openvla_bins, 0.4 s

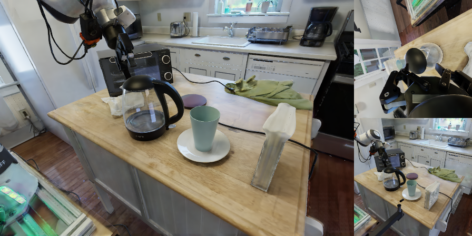R -156 -152 588, 40 91 -7, -41 25 88, 88. Camera 398, -4 -84 -55

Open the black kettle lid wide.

128 127 128 128 128 127 255
